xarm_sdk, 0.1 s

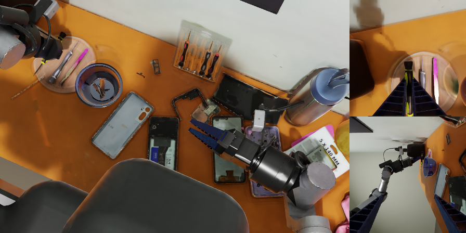R 305 7 142, 18 98 0, 0 0 -100, 102. L 383 421 48, 41 -6 -91, -15 -99 0, 12. Camera 119 -25 1105, 19 8 -98, 39 -92 0
right.set_servo_cartesian([304.5, 7.2, 142.2, -89.9, 0.1, -10.2])
right.set_gripper_position(840)
left.set_servo_cartesian([383.1, 421.4, 47.7, 179.8, -24.7, -8.3])
left.set_gripper_position(98)

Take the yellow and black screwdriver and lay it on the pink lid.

right.set_servo_cartesian([304.6, 7.1, 142.3, -89.9, 0.1, -10.3])
right.set_gripper_position(846)
left.set_servo_cartesian([387.2, 420.9, 28.8, 179.7, -24.8, -8.1])
left.set_gripper_position(0)
